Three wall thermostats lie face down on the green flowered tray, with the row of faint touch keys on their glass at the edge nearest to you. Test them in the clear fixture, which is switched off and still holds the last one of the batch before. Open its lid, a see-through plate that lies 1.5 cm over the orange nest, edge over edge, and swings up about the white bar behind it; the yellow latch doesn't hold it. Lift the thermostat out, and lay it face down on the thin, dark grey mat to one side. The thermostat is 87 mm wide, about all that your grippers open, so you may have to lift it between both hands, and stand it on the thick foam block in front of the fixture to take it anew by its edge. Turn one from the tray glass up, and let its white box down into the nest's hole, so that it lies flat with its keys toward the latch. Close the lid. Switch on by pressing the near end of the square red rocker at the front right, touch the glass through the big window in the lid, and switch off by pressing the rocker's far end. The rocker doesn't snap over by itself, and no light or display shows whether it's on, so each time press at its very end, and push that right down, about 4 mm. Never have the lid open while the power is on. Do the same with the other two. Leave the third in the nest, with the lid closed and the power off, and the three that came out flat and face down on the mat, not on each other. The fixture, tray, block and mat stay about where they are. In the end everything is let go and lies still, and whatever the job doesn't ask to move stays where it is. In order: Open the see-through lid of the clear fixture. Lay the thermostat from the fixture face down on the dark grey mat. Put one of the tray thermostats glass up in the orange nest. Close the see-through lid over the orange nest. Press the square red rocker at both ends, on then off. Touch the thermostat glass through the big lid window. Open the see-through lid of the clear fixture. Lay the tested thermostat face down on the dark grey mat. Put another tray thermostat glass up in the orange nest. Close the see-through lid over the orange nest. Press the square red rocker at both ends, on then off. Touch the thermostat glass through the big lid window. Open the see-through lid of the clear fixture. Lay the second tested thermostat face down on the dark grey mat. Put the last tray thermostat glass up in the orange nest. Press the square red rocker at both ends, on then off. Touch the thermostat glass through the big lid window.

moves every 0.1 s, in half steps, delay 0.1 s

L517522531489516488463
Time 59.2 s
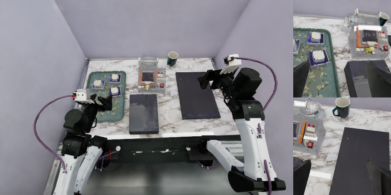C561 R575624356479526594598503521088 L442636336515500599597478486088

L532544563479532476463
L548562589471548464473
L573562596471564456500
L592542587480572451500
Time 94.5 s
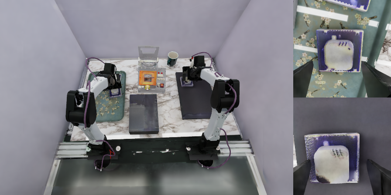C561 R581698407498581559600500503088 L436694384487583554597501523076

R483502493497496503500 L503530500
R483502493496496504500 L500536497
R483502491496496504500 L500532494
R485502492496496504500 L500532494
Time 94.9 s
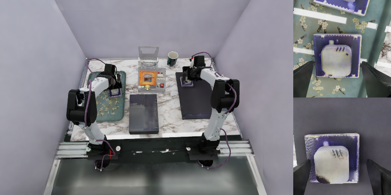C561 R581698407498581559600500503088 L437696385487583555597500522076

R485502492 L500530494
R488502492 L499534493
R489500494 L500536492
R494500497 L500528492
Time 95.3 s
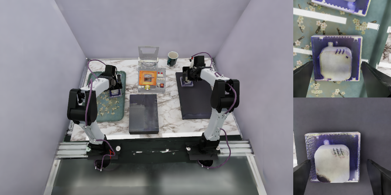C561 R580698406497582558600501504088 L437699386488582555597500522076

R494498500 L500522492
R496496501 L500516492
R497496503 L500516492
R498496504 L499516490
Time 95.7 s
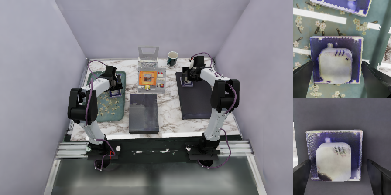C561 R579698406496582557600502504088 L437699386488582555597500522076

R501496504 L499516490
R501496504 L499514490
R501496504 L500506497
R501496504 L500500500
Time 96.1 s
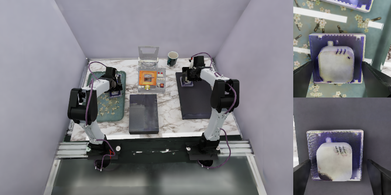C561 R579698406496582557600502504088 L437702384488583554598500521076

R501496504
R501496504
R501496504
R501496504
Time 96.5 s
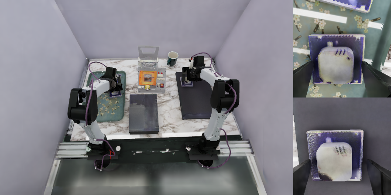C561 R579698406496582557600502504088 L437702385488583555598500521076

R501496504
hold
hold
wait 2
L500500500500500500460
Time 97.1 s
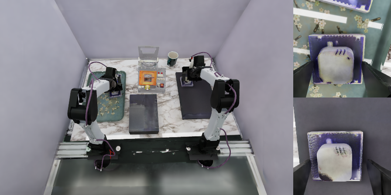C561 R579698406496582557600502504088 L437702385488583555598500521076

L500500500500500500460
L500500500500500500468
L500500500500500500482
L500500500500500500482
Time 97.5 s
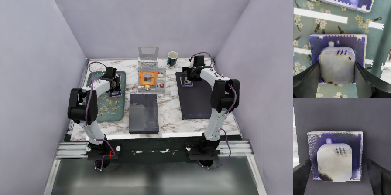C561 R579698406496582557600502504088 L437702385487583555598501521051

L500500500500500500482
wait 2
R500476500 L500474500
R500452500 L500450500
R497426497 L501422499
R495412491500500503500 L501394501
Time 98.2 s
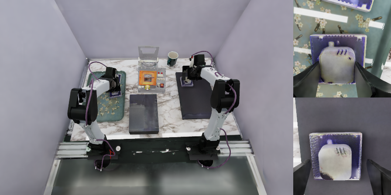C561 R579694408496581558600502505088 L437701383488584552598501521051

R473416467497500524500 L507372505507500493490
R452420447495500545500 L515360508512500486490
R429422427495500566500 L536368495513502467490
R414422419496500579500 L550380484514502450490
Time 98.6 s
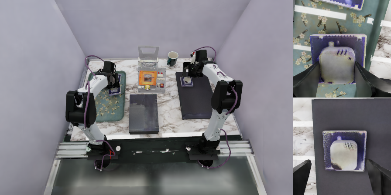C561 R574685405485581557599515505088 L439687384492584554598497519051

R411434410494502586500 L567390472514502431490
R412440415492502590500 L580392469514502420490
R409438423495502593500 L587392471516502413490
R409430432499500595500 L595398465515504409490
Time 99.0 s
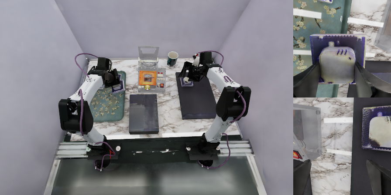C561 R561679392456572553586551502088 L448675379518580557593466517051

R409422434502500595500 L599400467515506406490
R408414437505500595500 L599394473516506405490
R410410439505500595500 L599382478521508403490
R410406439506500594500 L599374481522508402490
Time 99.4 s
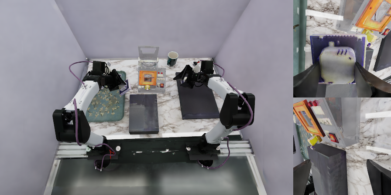C561 R549674382432550553557582496088 L461668372548566558572433517051

R407404438508498595500 L597366480524508401490
R406400434511496595500 L596362478526510401490
R407394436512496594500 L596358478528510402490
R410390436514498593500 L599352475530512405490
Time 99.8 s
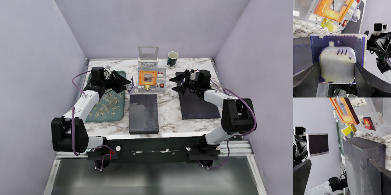C561 R535668374419522555520598492088 L472659368568539562538409516051

R395402444514498579500 L600358480530510419490
R382422453511500569500 L594366485529508434490
R388428469507504550500 L592384495528504453490
R414426488510510534500 L587410507523498469490
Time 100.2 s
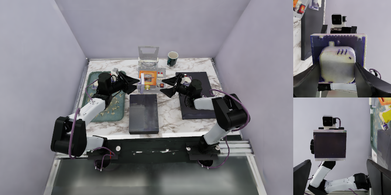C561 R514661365413496549491599492088 L489648364580512558509401508051

R450416504509514522500 L554440516515494481490
R472410517511516515500 L524454521512490486490
R489428515507514510500 L500448527513490488490
R501450507504510507500 L495444524516490488490
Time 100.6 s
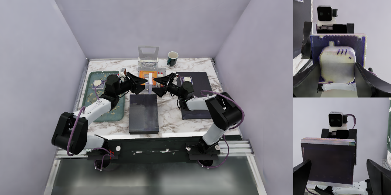C561 R506651366415488551483599496088 L497647363581509557506401509051

R506470503501508504500 L496446520516494491490
R506482500500506503500 L498446518516494491490
R504482499 L498450515516496491490
R504480499 L498458513513496494490
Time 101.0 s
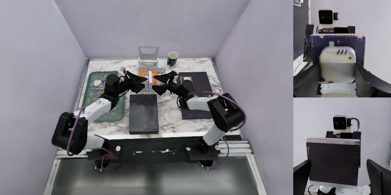C561 R506650367416488553483598496088 L497644364580505559503400505051

R504480496 L498476507507498496490
R504484496 L498494504
R503492497
L499506501
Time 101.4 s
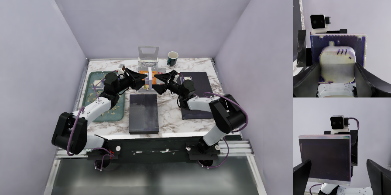C561 R507647366417485554481598498088 L497640365580501560501400501051

R499506499 L500506500
R499506499 L500506500
R499506499 L501504499
R500506500 L500506500
R500506500 L501504499
R500506500 L501504499
R500506500 L500504497
R500506500 L501504499
R500506500 L500504500
R500506500
R500506500
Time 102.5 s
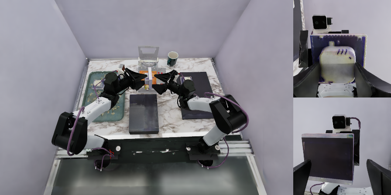C561 R507647366417485554481598498088 L496641365580502560501400502051

R500506500
R500506500
R500506500
R500506500
R496498498
R490488498500498500500
R487478498
R486470499499496501500
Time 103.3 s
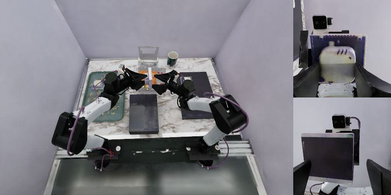C561 R506648366417486554482598497088 L496641365580502560501400502051

R489456502
R493442504
R496430501507500505500
R496426498508500503500
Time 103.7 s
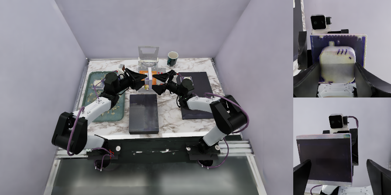C561 R505646366416489553483598494088 L496641365580502560501400502051

R497426500507500505500
R496430501506500503500
R496438501506500500500
R496442501506500497500
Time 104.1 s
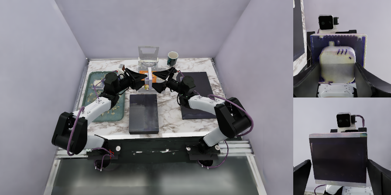C561 R504642366416489553483598493088 L496641365580502560501400502051

R493442498509500492500
R492442497513500488500
R490444495516500485500
R489446494518498484500 L500504497
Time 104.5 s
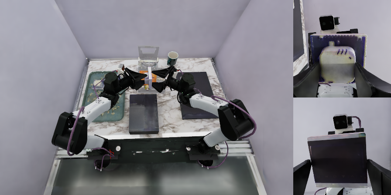C561 R504641367416496554489599490088 L496640366579501561500400502051

R486450491518498481500 L500506497
R486450491518496481500 L500506497
R488460489518498487500 L502506496
R491468490517498492500 L502506496
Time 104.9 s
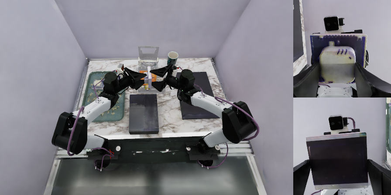C561 R503640367416504554498600490088 L495639367579501562499400502051

R493478490517496495500 L503510494
R495482491516496499500 L503506494
R499484493514498501500 L502504496
R499484493513498502500 L502504496
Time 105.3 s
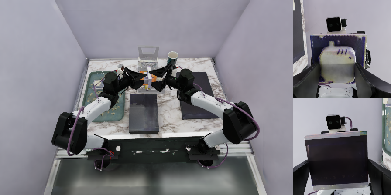C561 R502641366416505554501600492088 L495640366579502562501400501051

R500490494513498502500 L502504496
R500494494513498502500 L502502496
R499498496513498502500
R499498496510498502500
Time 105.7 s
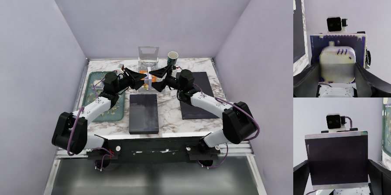C561 R502642366416503554500600494088 L496641366579502561501400502051

R499496499508498500480
R499496499508498500480
R499496499507498499482
R499496499507498499482
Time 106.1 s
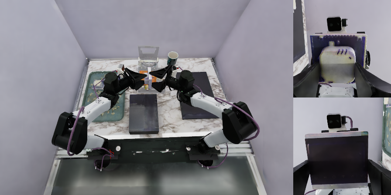C561 R502642366416503554500600494087 L496641366579502561502400502051

R497496500507498499482
R497496500507498499490
R497494500507498499490
R499494499507498499490
R499494499507498499490
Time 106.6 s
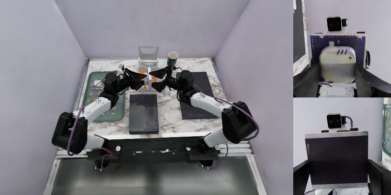C561 R502642366415503553500600495087 L496641366579502561501400502051

R499494499506500500490
R499494499
R500496500
hold
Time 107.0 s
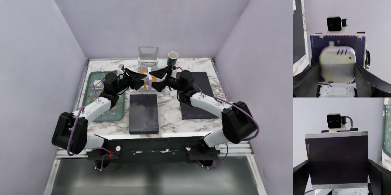C561 R502642366415502553500600496087 L496641366579502561502400501051

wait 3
L500500500499500499526
L500500500499500499526
L500500500499500499523
R501494499
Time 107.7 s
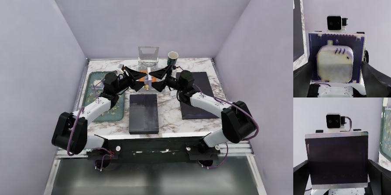C561 R502643366415502553502600500087 L496640366579501561500400502076

R500490497494500505490 L500504503
R501490499494500505490 L500504503
R501492499494500505490 L500504503
R510492499496500504490 L476504503
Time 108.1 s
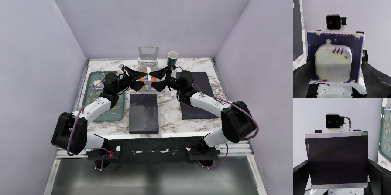C561 R502643366415502553502600499087 L496640366579501561500400503076

R520492498 L453504502
R527494500500500500490 L428502500
R533496500502502496490 L412500501504500502500
R528498513508510476490 L423496513518504508500
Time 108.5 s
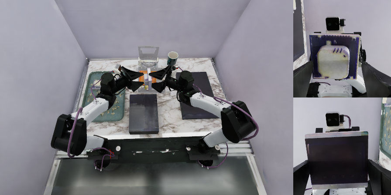C561 R503644365414503552501600497087 L487640366578501563500400502076

R522504521514518458490 L439496525529510514500
R508514527520524439490 L456492547548512524500
R501516537524530428490 L467486570562514530500
R499520538525532421490 L470476583576514534500
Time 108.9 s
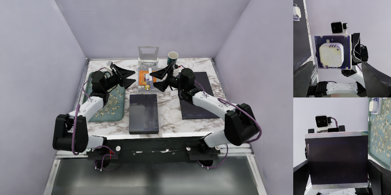C561 R504645369421515559520598502087 L479639372580497560506401487076

R502530536524532416490 L471472585583514535500
R509538540522534413490 L470472583586512536460
R515544546522536410490 L467476583586510536460
R514554549520538409490 L466478585584510537460
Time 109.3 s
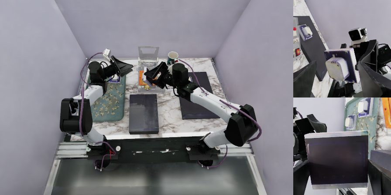C561 R500646372436531570552585510087 L475635385585488552518415451037

R519560548519538408490 L464482586583508535463
R523556547519538408490 L463484587582508537467
R529544547522538408490 L463488587580508535484
R532532547523538409490 L463492590577508535500
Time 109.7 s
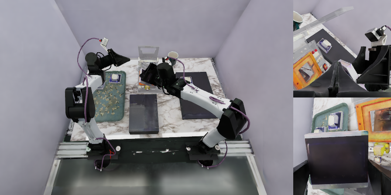C561 R497654377460544581581558508087 L471631398590483541526445421000

R533526546523540409490 L461494591576506534500
R533524543523540409490 L461498591576506534500
R535522541525540408490 L458500591573506534500
R539522537521536416490 L467506565551504524500
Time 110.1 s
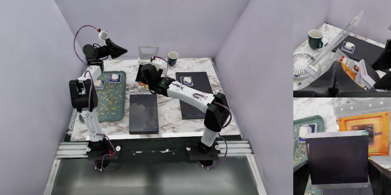C561 R495659383487543589597525501087 L466627411594483529527486405000

R543520536520534423490 L477516540526500514500
R548516535513528440490 L485522519505498506500
R545512535511524455490 L488516516
R541512533507518469490 L488516516
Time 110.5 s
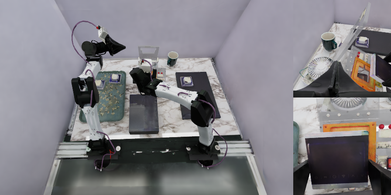C561 R496665387506538592600499494087 L465627414596486525526501403000

R532510533507514478490 L486514518494496500500
R529512538505512485490 L488514516493496498500
R532516544505512488490 L489514515493496498500
R535508539505512488490 L492514512493496498500
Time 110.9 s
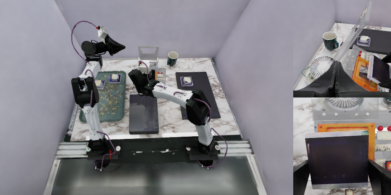C561 R496669390508537593600495493087 L464628415595486526527501404000

R532498530503512489490 L497508508494498497500
R529490520503510489490 L500502506
R523490514502508490490
R525490513502508490490 L500494500
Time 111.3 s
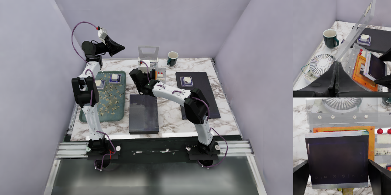C561 R497670392510536593600494492087 L463630416595487527527499404000

R525490513502508490490 L501490499
R523490511502508490490 L501488499
R522492510502508493490 L501490499
R517498504500506494490 L500490497
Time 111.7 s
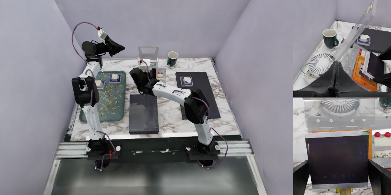C561 R499668394512534593599493490087 L463630417595486527527497404000

R510504499497504494490 L500492497
R504508496 L500494497
R500508494 L501496499
R499506496
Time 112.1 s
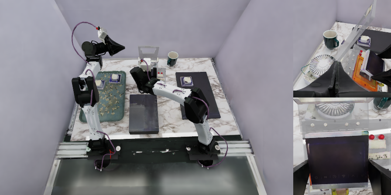C561 R500668394515535593599490488087 L463629416595486528528498404000

R497502497
R497502497
R496500498
R496500498
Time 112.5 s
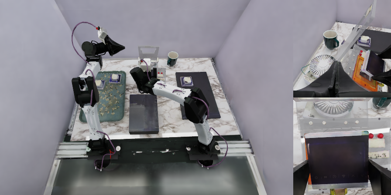C561 R501669394515535592599489488087 L463629416595486528528498404000

R496500498
hold
R496500498
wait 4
R499506501
R498512504
R500518506
R498524507
R498526507501500501490
R501528507
R504530507503502500490
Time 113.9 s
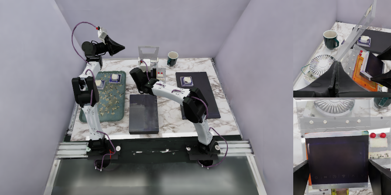C561 R500671395515535593599490488087 L463629417595486528528498404000

R507534507
R507530507
R508530506
R511528506
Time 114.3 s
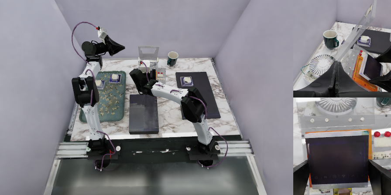C561 R499673395515534593599491488087 L463629417595486528528498404000

R511526506
R512522505
R512520505
R514516504
